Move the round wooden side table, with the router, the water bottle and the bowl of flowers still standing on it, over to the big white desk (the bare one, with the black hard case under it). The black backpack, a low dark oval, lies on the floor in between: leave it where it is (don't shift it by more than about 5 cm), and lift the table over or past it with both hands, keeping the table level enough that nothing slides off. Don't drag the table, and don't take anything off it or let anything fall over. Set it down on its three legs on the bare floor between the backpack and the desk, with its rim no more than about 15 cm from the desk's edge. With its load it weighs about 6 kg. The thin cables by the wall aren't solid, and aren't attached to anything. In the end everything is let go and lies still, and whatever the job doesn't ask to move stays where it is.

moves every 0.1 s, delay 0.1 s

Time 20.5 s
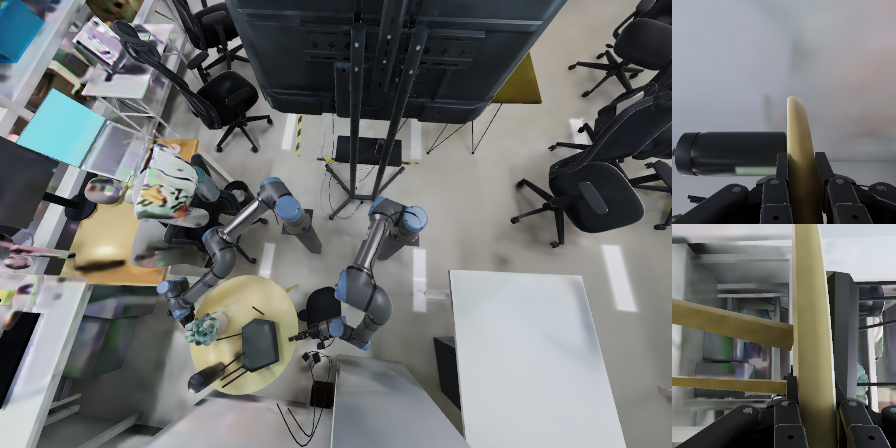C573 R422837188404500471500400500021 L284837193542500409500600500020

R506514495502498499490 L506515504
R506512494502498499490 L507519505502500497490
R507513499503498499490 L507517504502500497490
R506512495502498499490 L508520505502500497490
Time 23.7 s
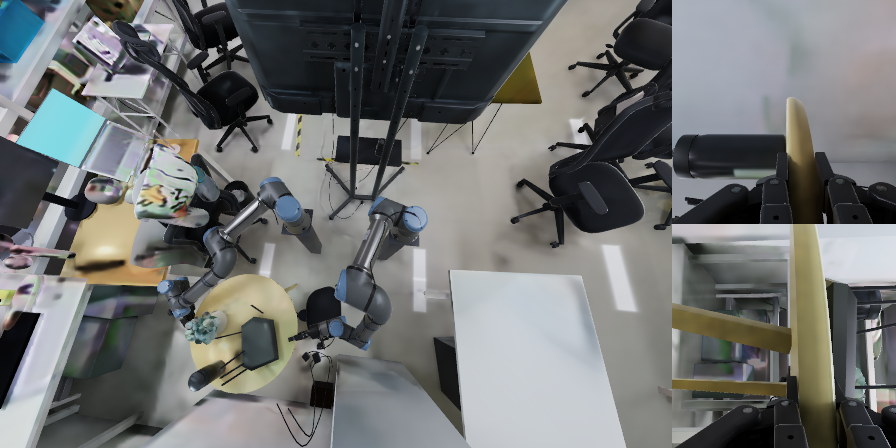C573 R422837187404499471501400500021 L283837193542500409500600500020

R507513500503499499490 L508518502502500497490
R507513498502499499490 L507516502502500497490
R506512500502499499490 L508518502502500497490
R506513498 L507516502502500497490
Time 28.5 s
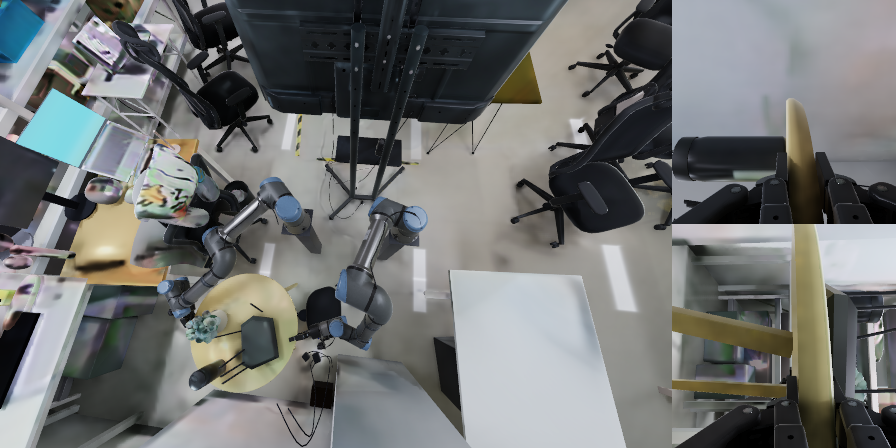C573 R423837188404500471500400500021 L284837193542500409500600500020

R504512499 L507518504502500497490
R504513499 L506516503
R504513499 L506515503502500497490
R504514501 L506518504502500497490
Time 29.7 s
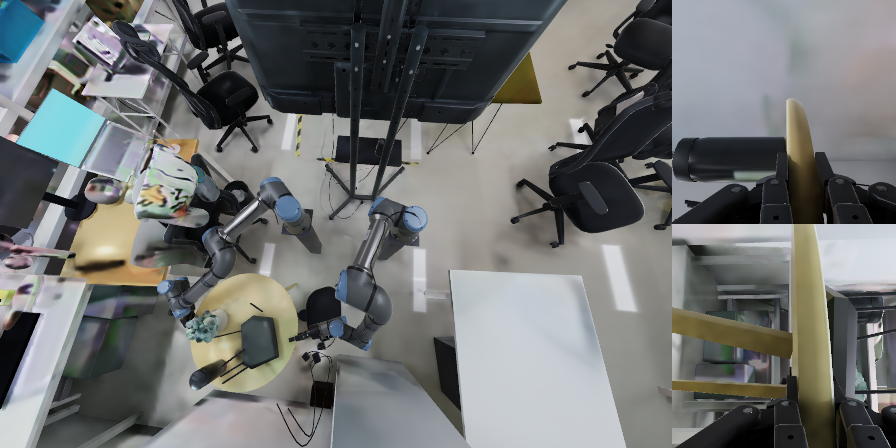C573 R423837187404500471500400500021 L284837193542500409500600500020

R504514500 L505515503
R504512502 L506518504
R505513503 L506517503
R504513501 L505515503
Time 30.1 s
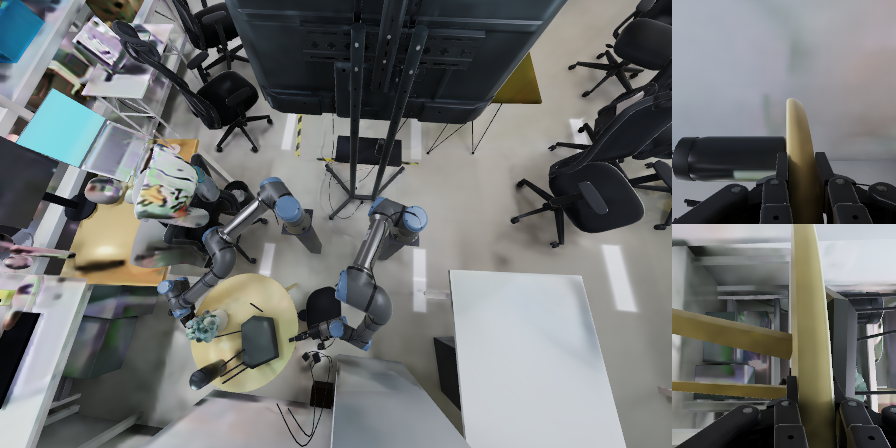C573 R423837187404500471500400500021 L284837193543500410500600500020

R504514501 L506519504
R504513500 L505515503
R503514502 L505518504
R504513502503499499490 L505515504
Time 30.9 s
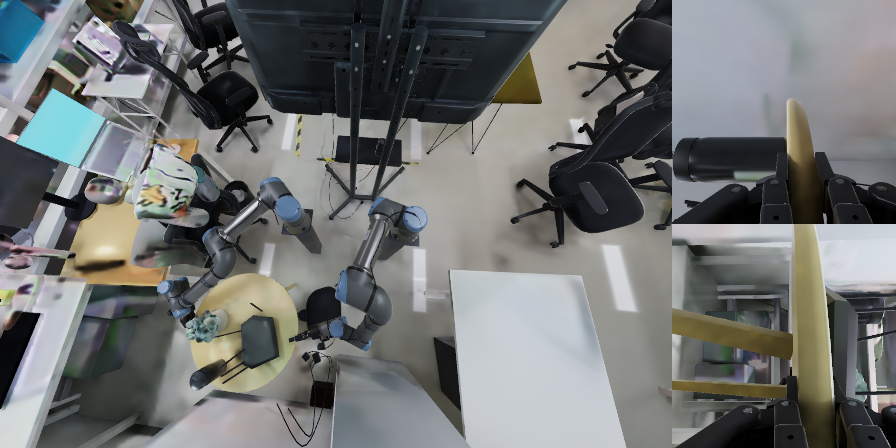C573 R423837187404500471500400500021 L284837193543500410500600500020

R505513503 L505516504
R504512501 L505518504
R505513502 L506516503
R504513501 L506518503
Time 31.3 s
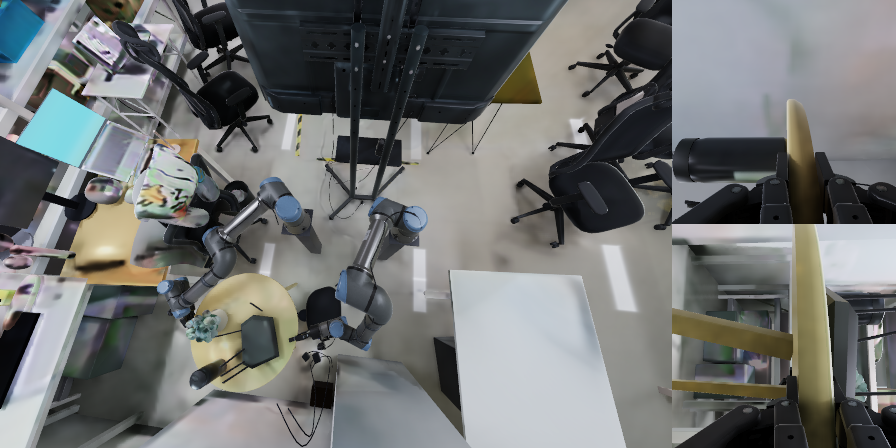C573 R423837187404500471500400499021 L284837193542500409500600500020

R505512502 L506518503
R505513502 L506516503
R504512500 L507518503
R504513501 L506517503
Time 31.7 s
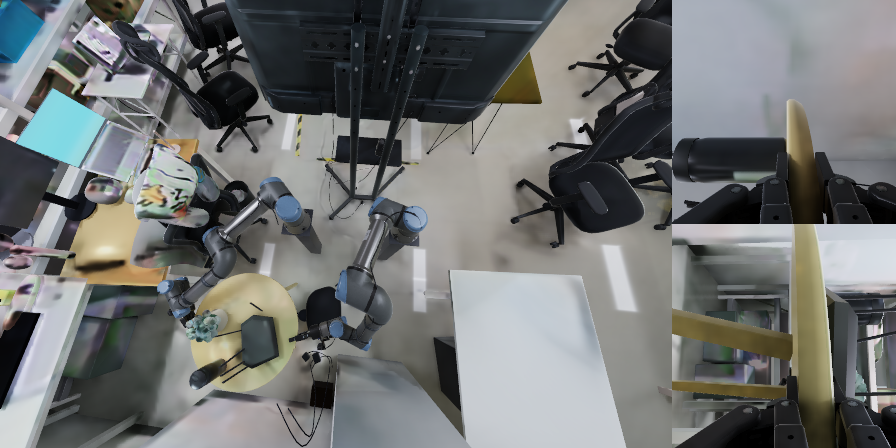C573 R423837187404500471500400500021 L284837193542500409500600500020

R504513500 L506515503
R503514500 L506518503
R504513498 L506515503
R504514501 L506518503
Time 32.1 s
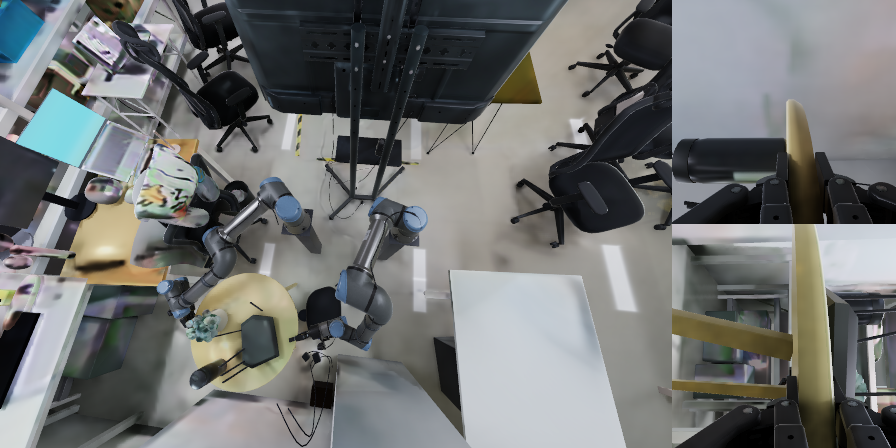C573 R423837187404500471500400500021 L284837193543500409500600500020

R504513500 L505515503
R504512501 L506519503
R504514501 L505515503
R503512502 L505518504
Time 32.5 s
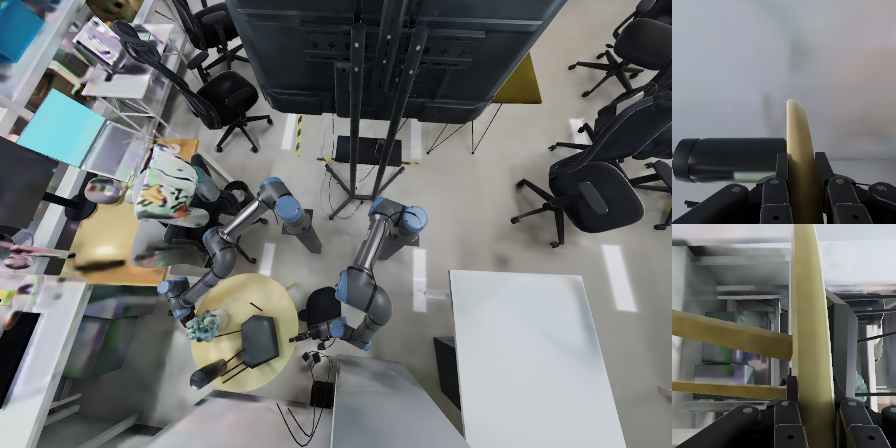C573 R423837187404500471500400500021 L284837193543500410500600500020

R503513503 L505517504
R503513501 L505515504
R503514503 L505518505
R503513501 L505515504
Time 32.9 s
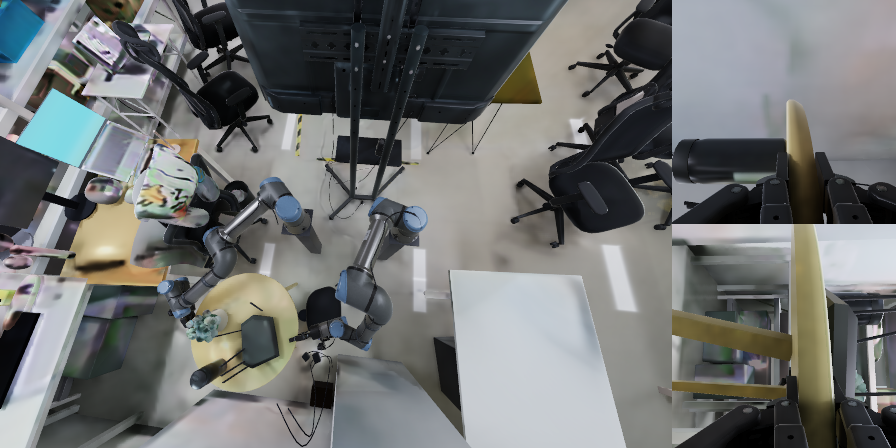C573 R423837187404500471500400500021 L284837193543500410500600500020

R503514502 L505519504
R503513501 L505515504
R502515500 L504515503
R502513500 L504515504
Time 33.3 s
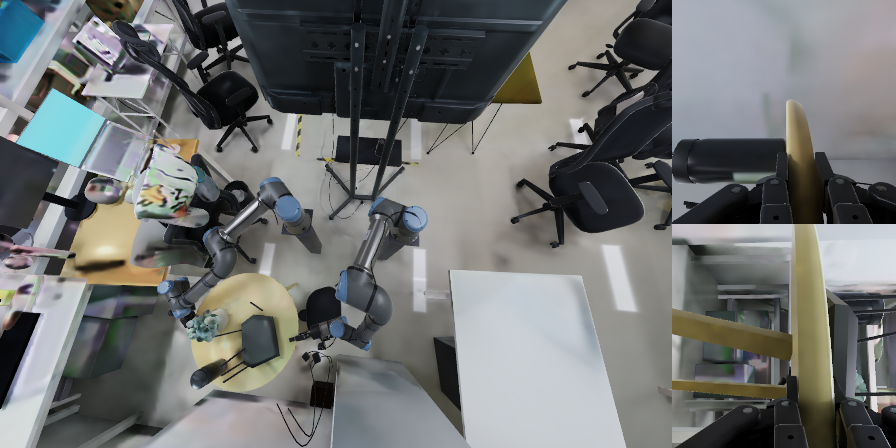C573 R423837187404500471500400500021 L284837193543500410500600500020

R503511504502499499478 L504517504
R502513503502499499479 L503515504
R502512503502499499479 L504518505
R503514503502499499479 L504515504
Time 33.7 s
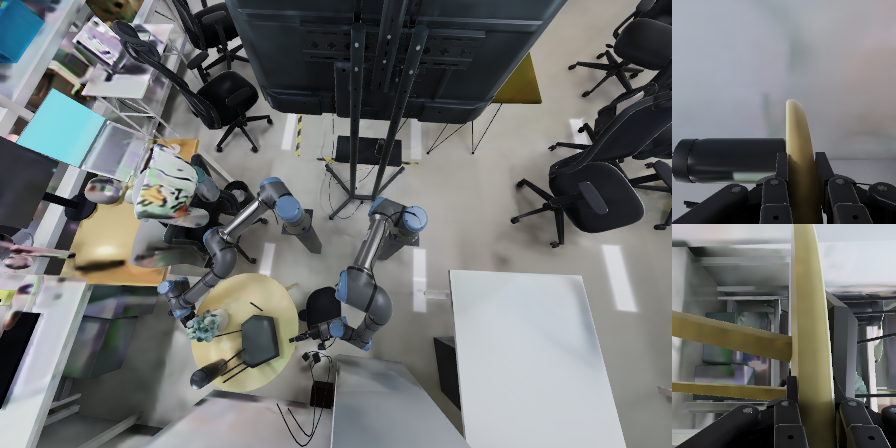C573 R423837186404500470500400500021 L284837193543500410500600500020

R503512503 L504518505
R503513503 L504515504
R503512502 L504517505
R503514503 L504515504
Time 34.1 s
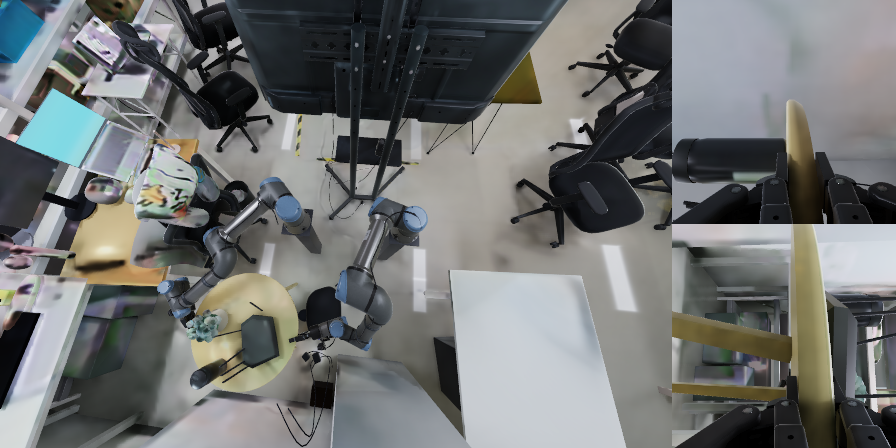C573 R423837187404500470500400500021 L284837193543500410500600500020

R503513501 L505518505502501497490
R504513502 L505516504502500497490
R505514504503499499490 L506518505502500498490
R504513502 L506516504
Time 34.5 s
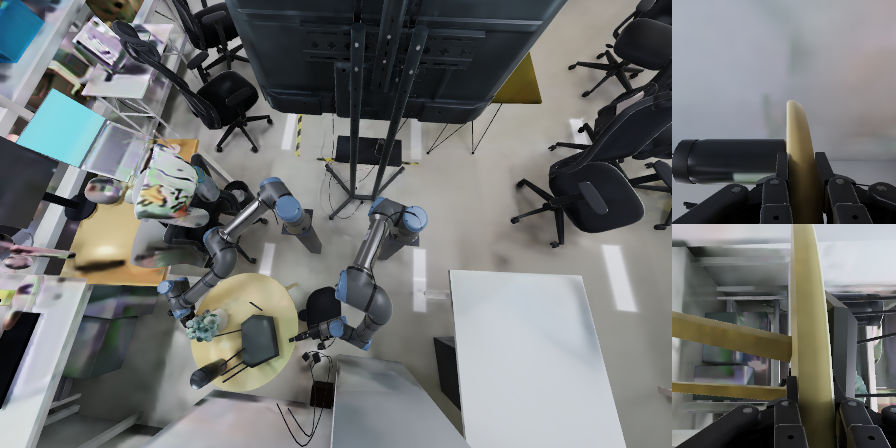C573 R423837187404500470500400500021 L284837193543500409500600500020

R504514500 L505515504
R504512502 L506519505502500497490
R504514502 L505516505502500497490
R503513501 L505518505502500497490
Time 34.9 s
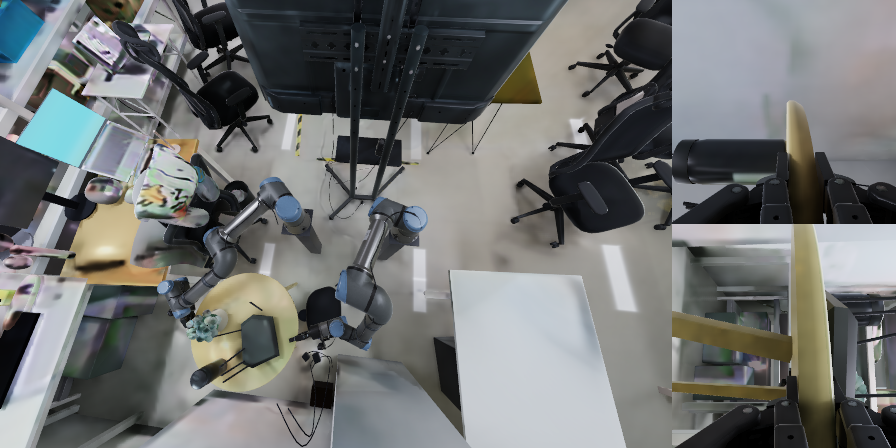C573 R423837187405500470500400500021 L284837193543500409499600500020

R503513503 L505518505502500497490
R503512501 L505517505502500497490
R504514502502499499514 L506515504502500498514
R504513501502499499509 L506515504501500498510
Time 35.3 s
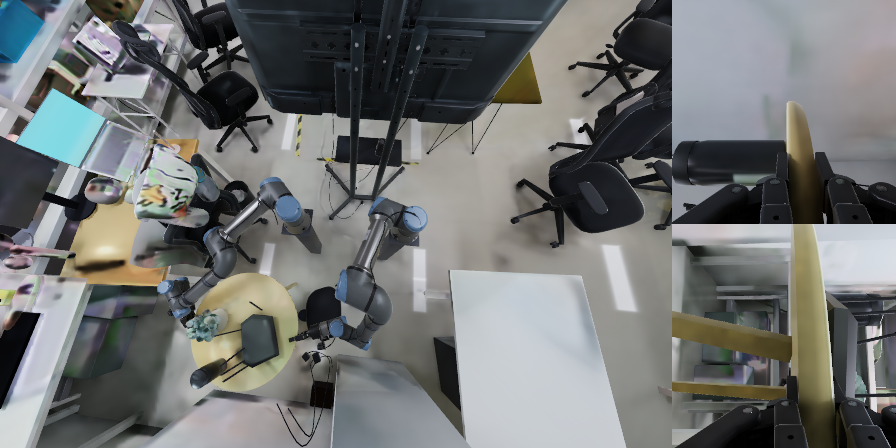C573 R423837187404500470500400500021 L284837193542500409500600500020

R503513499502499499509 L505516504501500498510
R505512501 L505514504
R500500500500500500500 L500500500500500500500
R500500500 L500500500
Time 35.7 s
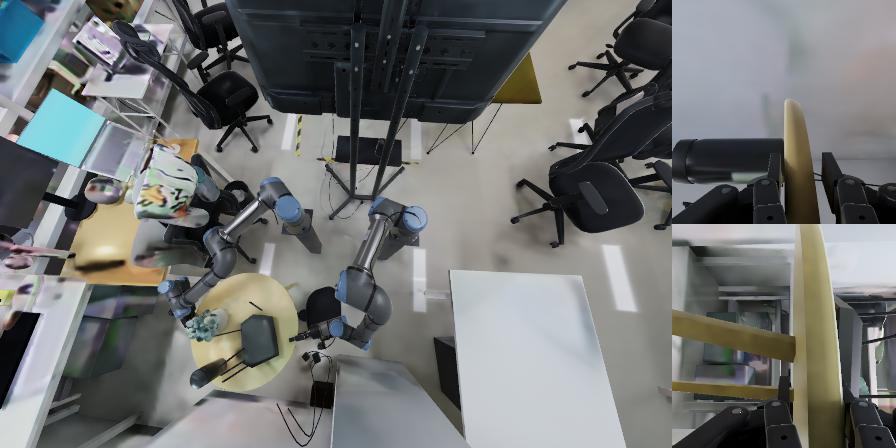C573 R423838187405500470500400499030 L284838193543500410500600500030

R499503498 L499496500
R499504498 L499498500
R501503501
R501502501
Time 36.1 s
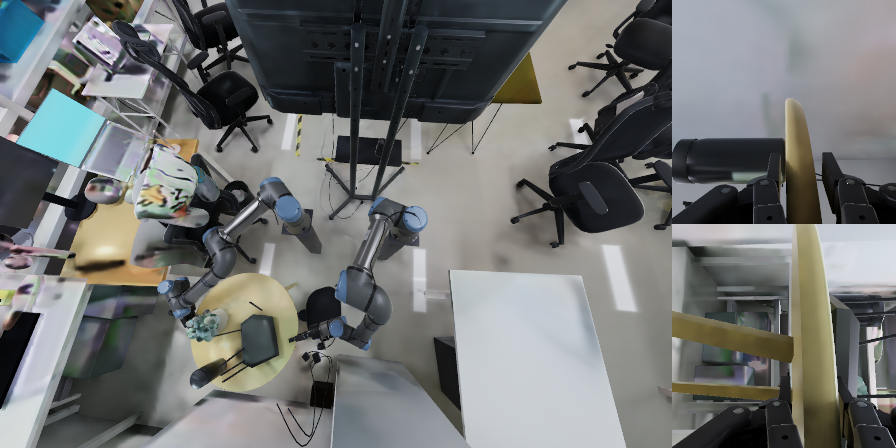C573 R422837187405500470500400500029 L284838193543500410500600500030

R501502501
R501502501501500500540 L500500500500500500540
R500502500501500500540 L500500500500500500540
R500501500501500500540 L500500500500500500538
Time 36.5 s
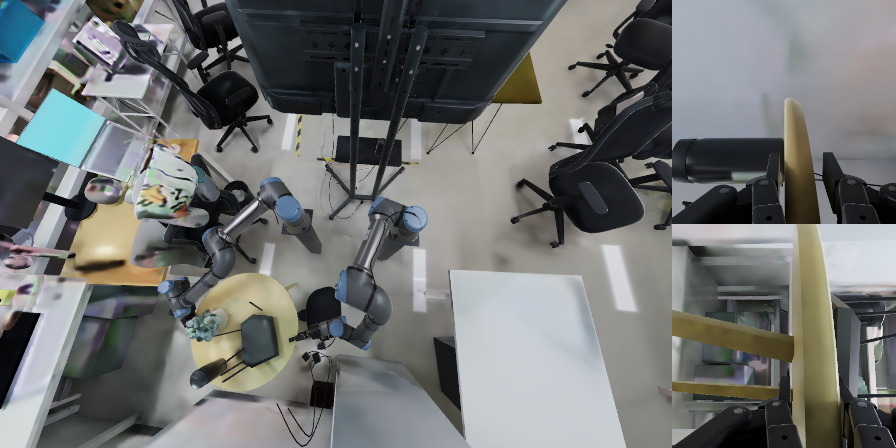C573 R423838187405500470500400499036 L284838193543500410500600500038

R500501500500500500526 L500500500500500500526
R500500500500500500512 L500500500500500500513
hold
hold
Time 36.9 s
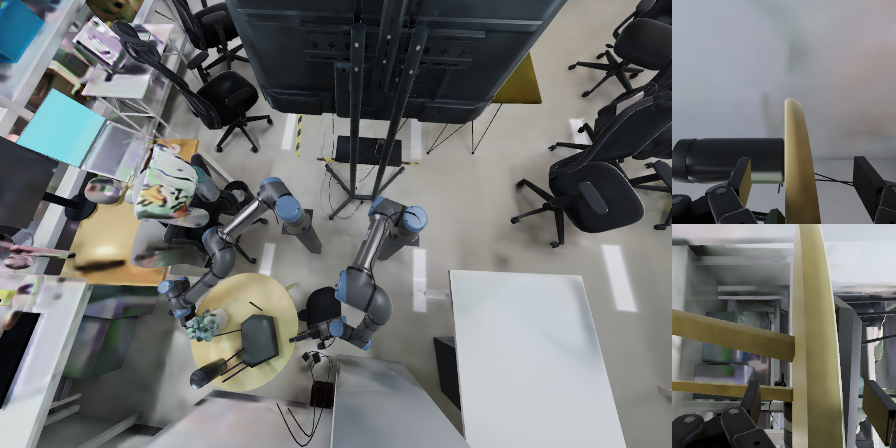C573 R423838187405500470500400499070 L284838193543500410500600500070

hold
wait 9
L494500497500503500517
L488499494500505500517
L481498491499507499516
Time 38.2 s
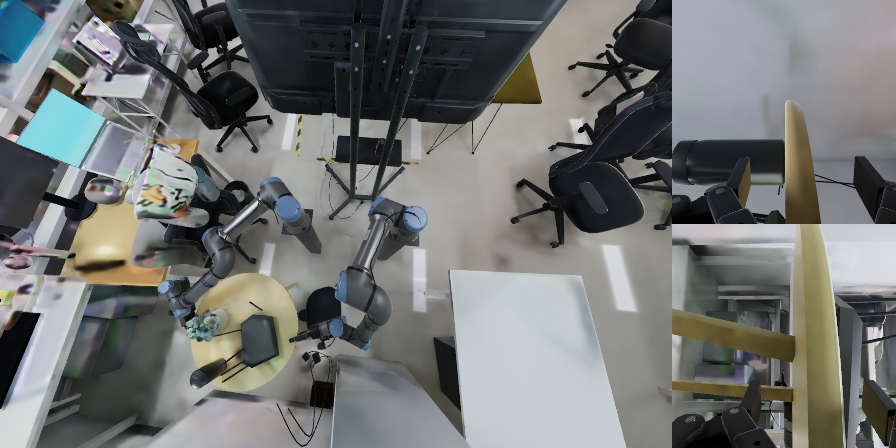C573 R423838187405500470500400499069 L283838193541500409500600500077

L478496490498508499500
L479498491498507498500
L481495492498506499500
L484493493497505499500
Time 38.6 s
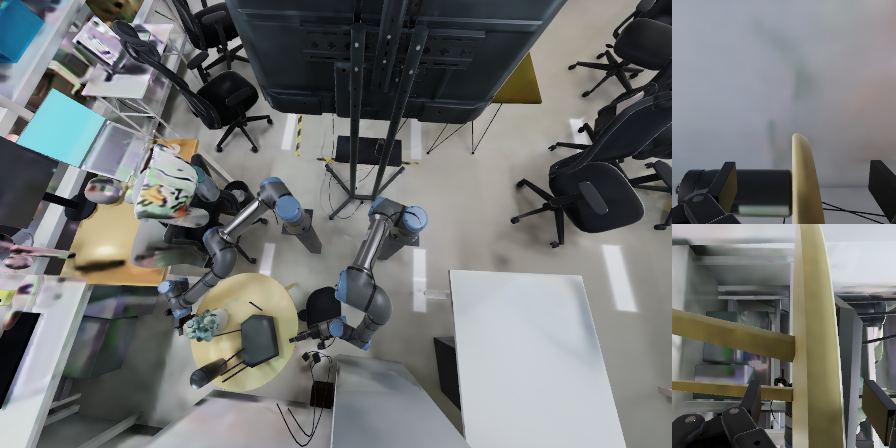C573 R423838187405500470500400499069 L275835189532497405501600498087

L486494494497504499500
L489496496497503499500
L492497497498503499500
L495498499
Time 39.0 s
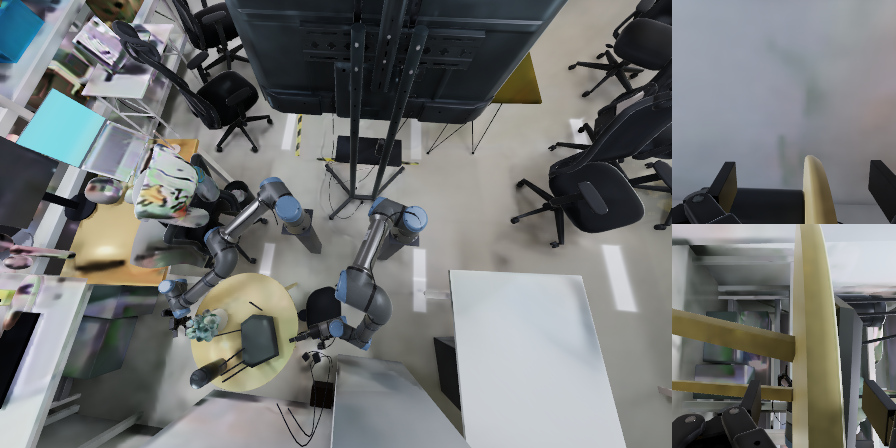C573 R423838187404500470500400499069 L270832187528493404502600494087

L497499500
L500502501
L500502501
hold
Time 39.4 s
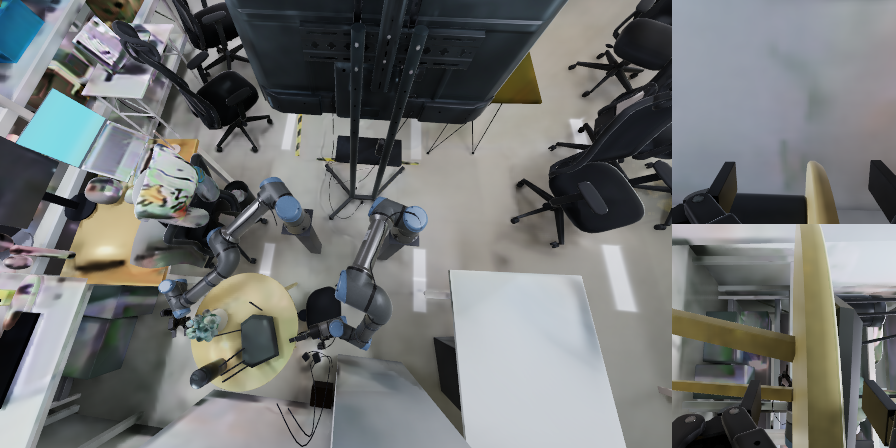C573 R423838187404500470500400499069 L269832186526493404502600493087

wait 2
R500500500500500500508 L500502502
R500500500500500500508 L501503503
R500499501499500500508 L504506507
L507509511502500500500
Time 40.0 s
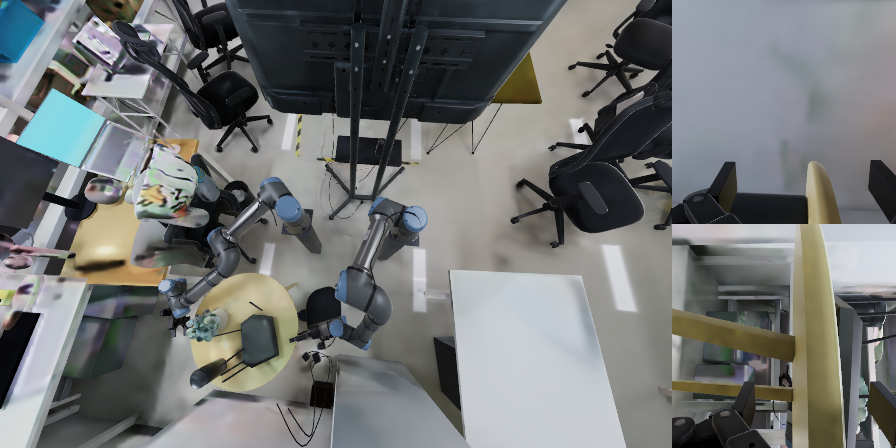C573 R423838187405500470500400499077 L269831187526493404502600493087

R499498502 L511511517503499500500
R499497501 L514512519504498501500
R498497502500499499500 L519511522503497501500
R498497502 L521511522503496501500
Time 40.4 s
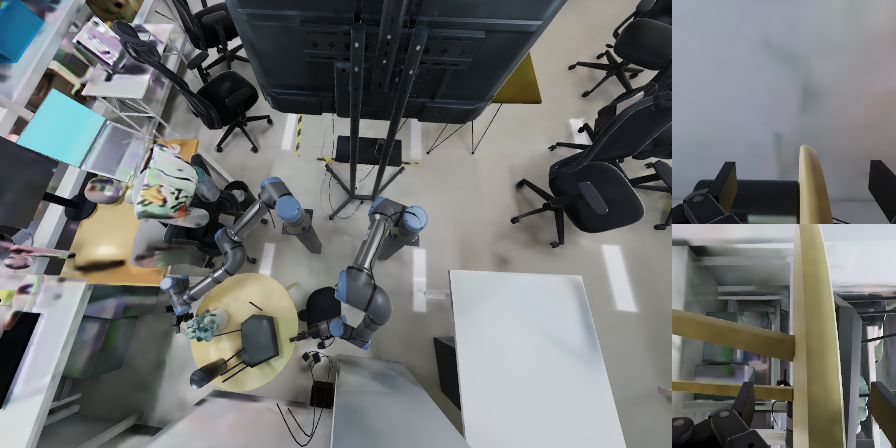C573 R423838187405500470500400499077 L273834193528496404501600496087

R498497502 L522509521502496500500
R499497501 L521508519502496500500
R499497501 L518505515501496500500
R499497501 L514505513501497500500
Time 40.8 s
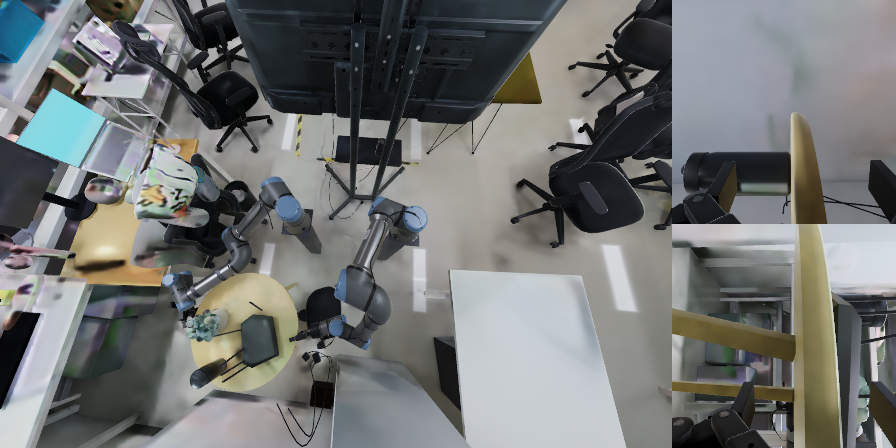C573 R422837188405501469499400499077 L280836200533499405501600499087

R499497501 L509503508
R499498500 L507503506501499500500
L504503503
L502503501
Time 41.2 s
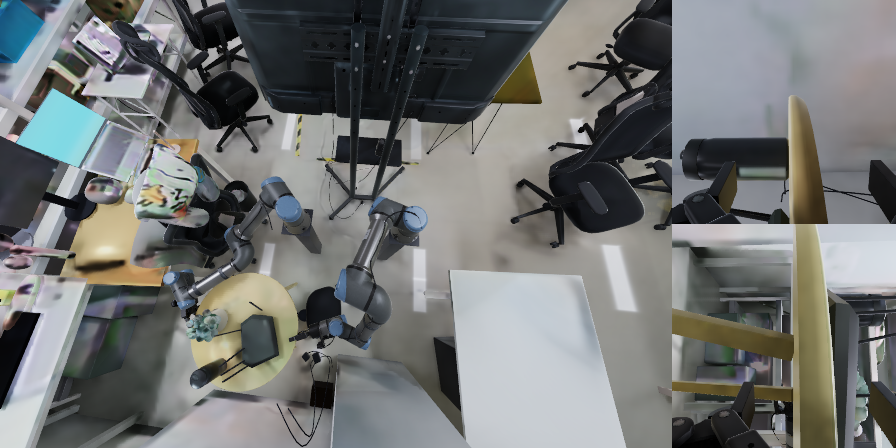C573 R422837188405501469499400499077 L284837202535500406501600500087

hold
hold
hold
hold
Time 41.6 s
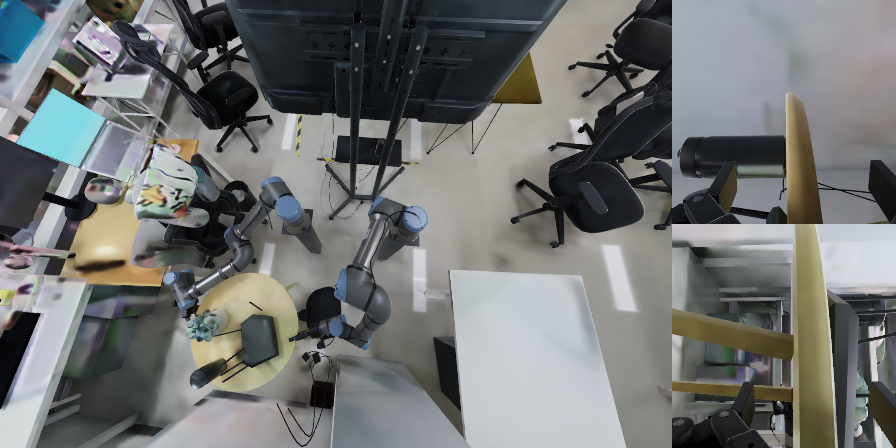C573 R422837188405501470499400499077 L284837203535500406501600500087

R500500500499500500486 L500500500500500500477
R500500500499500500486 L500500500500500500477
R500500500499500500486 L500500500500500500478
L500500500500500500494
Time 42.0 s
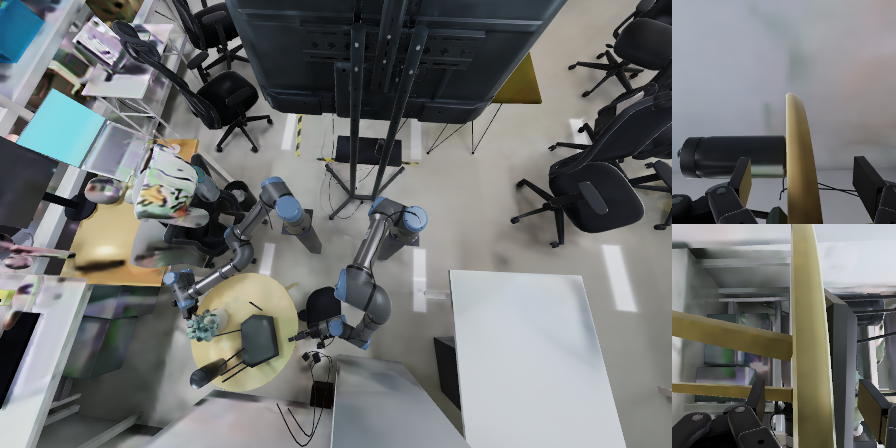C573 R422837188405500469499400500064 L284837203535500406501600500067

hold
hold
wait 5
R500501501500500500483 L500500500500500500483
R500501501500500500483 L500500500500500500483
